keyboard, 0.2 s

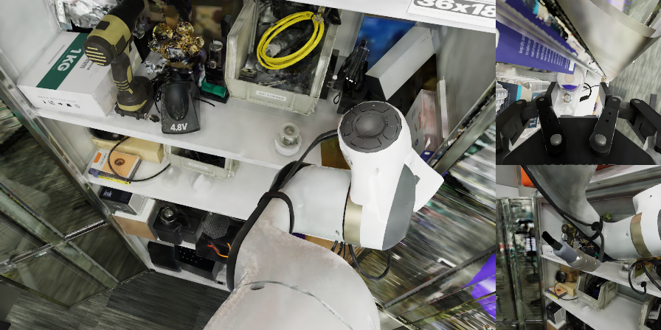R 288 611 340, 42 87 25, 0 28 -96, 62. Camera 946, 1 84 54, 100 -1 0

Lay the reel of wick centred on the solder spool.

> d2 f5 w1
